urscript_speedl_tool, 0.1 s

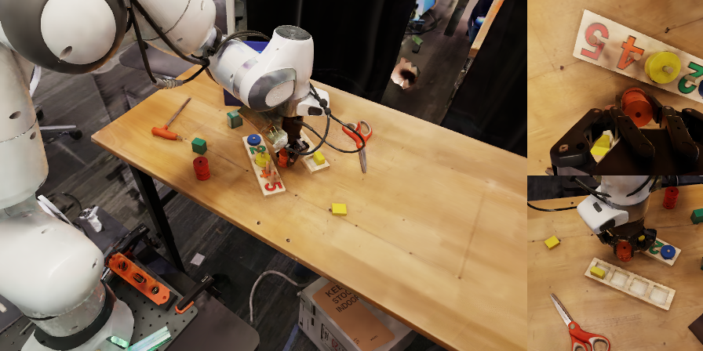R 55 674 661, 0 100 -1, -60 0 80, 36. Camera 698, 0 75 67, 100 0 0

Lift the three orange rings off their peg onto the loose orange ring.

speedl(in_tool([0.000, 0.000, 0.000, 0.00, 0.00, 0.00]), a=5)
rq_move(236)
